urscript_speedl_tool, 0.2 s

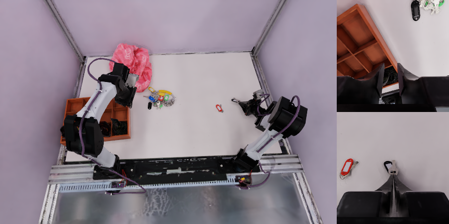R 414 919 540, -47 23 85, 88 4 48, 4. L -208 823 475, 12 95 29, 95 -2 -32, 28. Camera 947, 0 89 47, 100 0 0

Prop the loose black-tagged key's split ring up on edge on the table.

speedl(in_tool([-0.013, 0.002, -0.012, 0.00, -0.02, 0.02]), a=5) # right
rq_move(255) # right
speedl(in_tool([0.102, 0.066, 0.058, -0.23, 0.08, 0.68]), a=5) # left
rq_move(178) # left
